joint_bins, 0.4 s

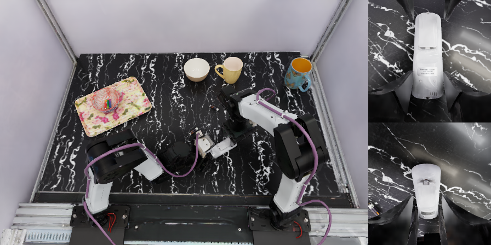R joints 26 103 72 -58 10 86, 284 -157 57, 8 -14 -99, -86 -51 1, 44. L joints -59 114 36 58 0 0, 239 -80 21, 49 -80 -34, -85 -52 0, 46. Camera -160 -26 952, 50 5 -87, 3 -100 -4

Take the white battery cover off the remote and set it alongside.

128 132 121 140 128 126 127 128 128 128 128 128 128 88
